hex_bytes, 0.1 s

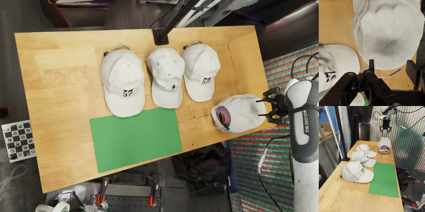R 709 648 105, 1 100 1, 15 0 -99, 50. Camera 886, 37 92 13, 93 -38 0

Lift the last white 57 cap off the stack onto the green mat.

83A81B8028008027DA67C
